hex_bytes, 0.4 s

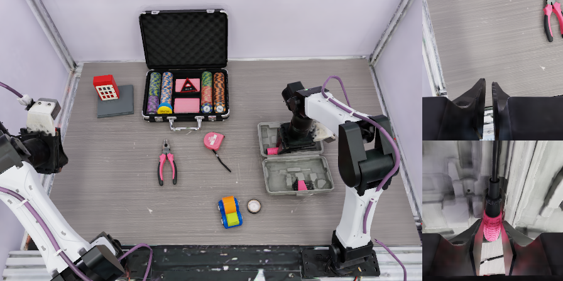R 199 932 499, 1 100 -2, 11 -2 -99, 21. L -372 697 357, 10 75 65, 99 0 -15, 10. Camera 971, -2 87 49, 100 2 0

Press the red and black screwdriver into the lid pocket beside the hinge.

802804800800800800E39800800800800800800E58
